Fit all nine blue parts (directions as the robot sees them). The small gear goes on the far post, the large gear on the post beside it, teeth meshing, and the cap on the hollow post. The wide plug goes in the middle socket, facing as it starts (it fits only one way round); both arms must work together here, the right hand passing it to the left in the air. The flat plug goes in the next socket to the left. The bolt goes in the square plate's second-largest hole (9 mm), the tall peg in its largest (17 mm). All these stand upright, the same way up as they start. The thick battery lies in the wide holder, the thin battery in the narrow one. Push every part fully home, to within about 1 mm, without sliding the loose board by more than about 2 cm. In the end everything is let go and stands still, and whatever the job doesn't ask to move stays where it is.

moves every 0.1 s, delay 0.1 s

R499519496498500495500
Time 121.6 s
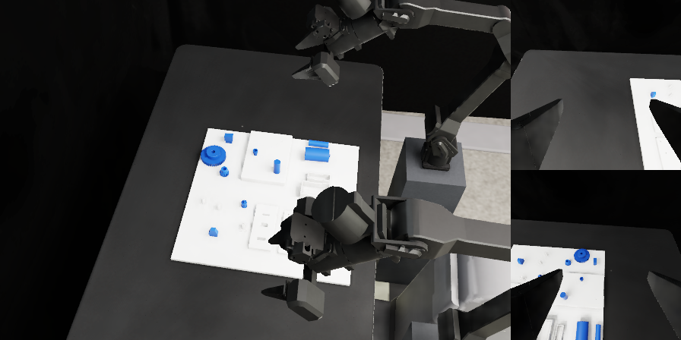C551 R523704487423563510512498599086 L506703364423562512513498599087

R499565487495499481500
R510614476493499466500
R531636472493500458500
R547619475496501460500
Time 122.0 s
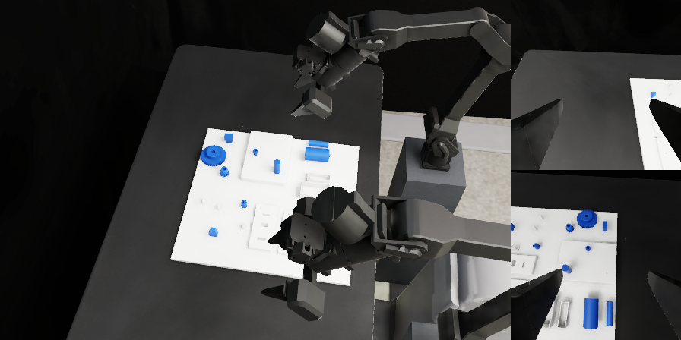C551 R528742479454589504512502599086 L506703364423562512513498599087

R540576484499500473500
R519530493500500489500
R503505499
hold
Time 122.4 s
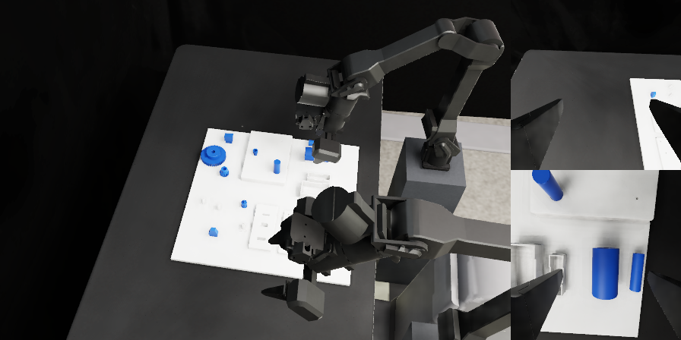C551 R539761475477597503513500599086 L506703364423562512513498599087

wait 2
R499501500500500500494
R500502500500500500494
R500503500500500500488
R501504500500500500488
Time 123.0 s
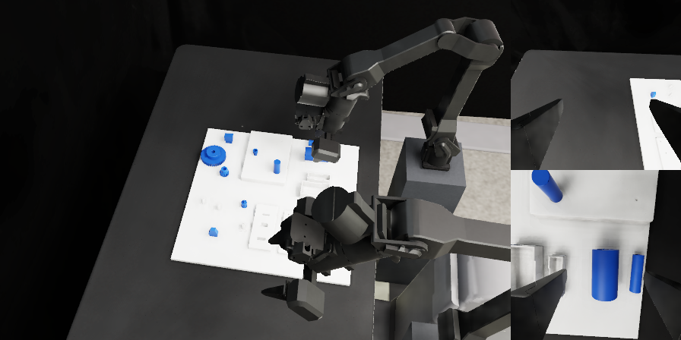C551 R538761475476597503513500599075 L506703364423562512513498599087

R501504499500500500488
R501504499500500500488
R500509500500500499488
R500513500500500499492
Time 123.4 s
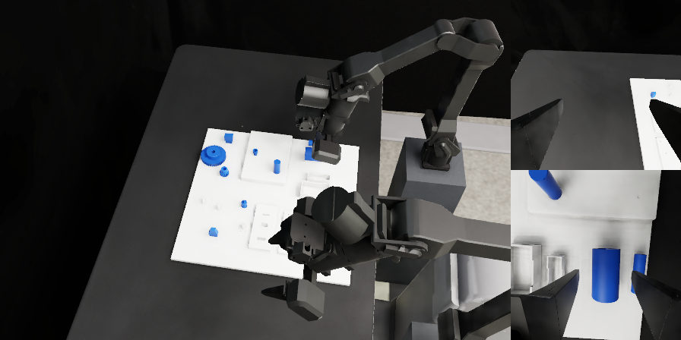C551 R539763475476597503513500599049 L506703364423562512513498599087

R500514500500500500495
R500509500
R501504500
R500501500500500500488
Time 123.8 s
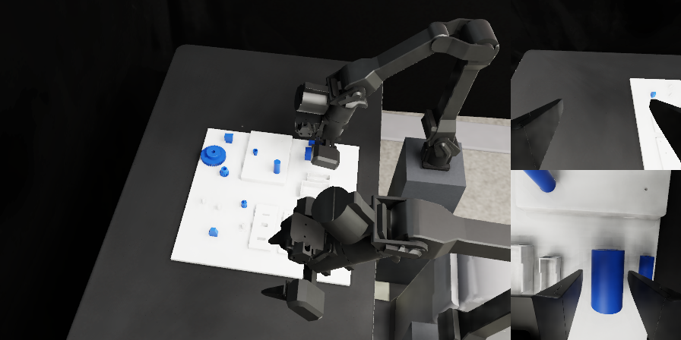C551 R538767475476597503513500599045 L506703364423562512513498599087

R501501500500500500494
R501501500500500500488
R501501500500500500494
R500500500500500500488
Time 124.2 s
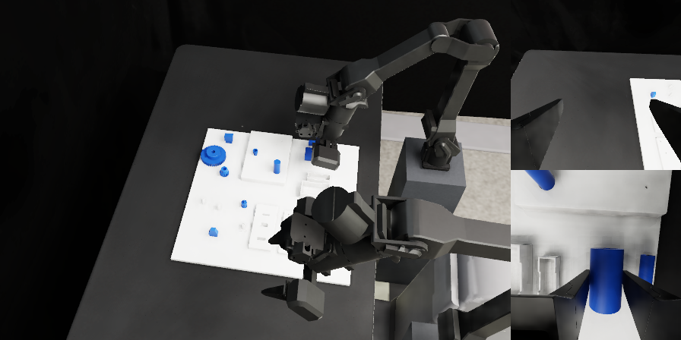C551 R539767475477597503513500599030 L506703364423562512513498599087

R499499500500500500488
R499499500500500500494
R500500500500500500488
R501501500500500500494
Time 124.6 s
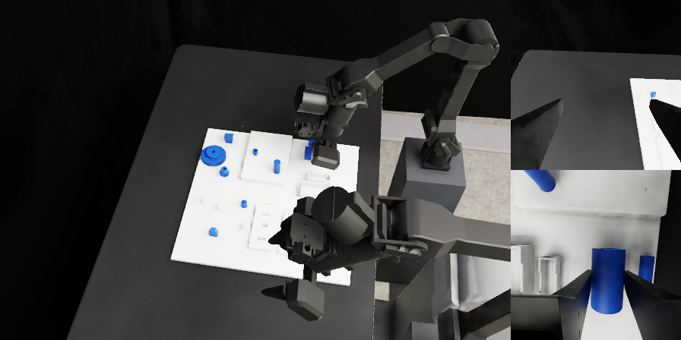C551 R539767475476597503513500599028 L506703364423562512513498599087

R500500500500500500494
R500492500500500500494
R499483500500500500504
R498478488
